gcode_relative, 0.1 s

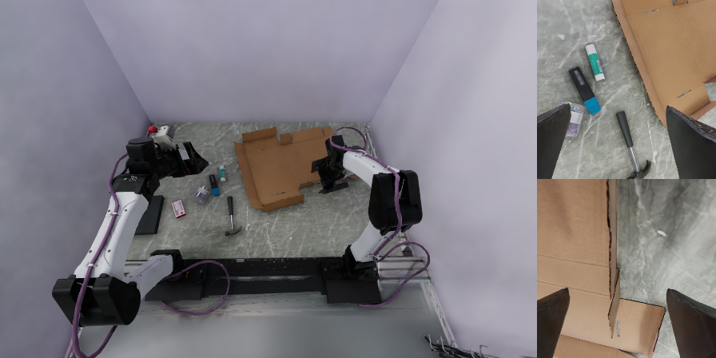R 346 -232 59, 23 -2 -97, -93 -29 -22, 90. L 313 238 235, 78 -37 -50, -17 -90 41, 90. Camera -124 5 855, 52 -3 -86, -2 -100 2

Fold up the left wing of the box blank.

T1 G91 G1 X-0.3 Y-4.3 Z-1.3 A-1.9 B-0.3 C-0.8 S90.2
